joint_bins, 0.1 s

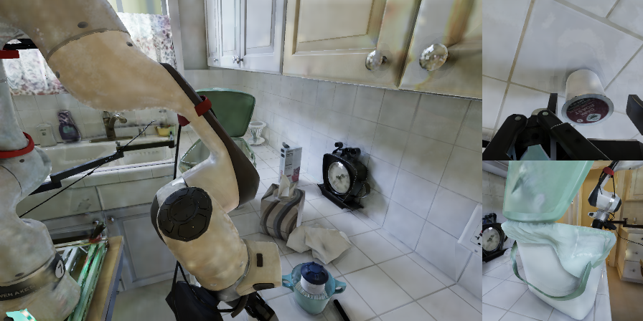R joints -11 10 -14 -143 61 157 -104, 458 -193 39, 34 18 -92, -41 91 2, 72. Camera 333 -498 520, 28 88 -40, 95 -30 0

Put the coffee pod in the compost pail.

128 128 128 128 127 128 129 90
